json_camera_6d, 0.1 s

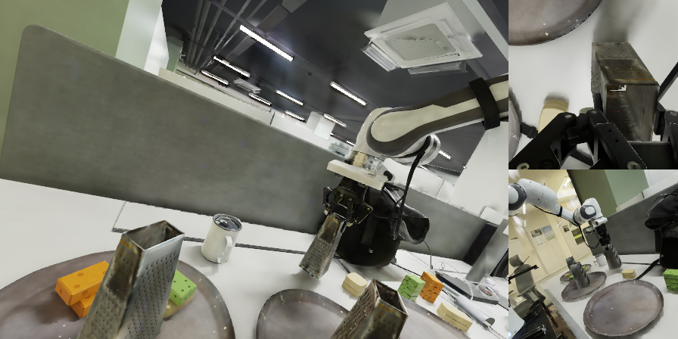R 238 163 598, -35 92 16, -71 -37 59, 46. Camera 346, 36 -92 -16
{"arm": {"position": [0.238, 0.163, 0.598], "rotation": [-0.605, -0.095, -0.790, -0.714, -0.373, 0.592], "gripper": 0.046}}

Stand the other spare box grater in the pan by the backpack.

{"arm": {"position": [0.240, 0.156, 0.596], "rotation": [-0.603, -0.101, -0.791, -0.712, -0.379, 0.591], "gripper": 0.005}}
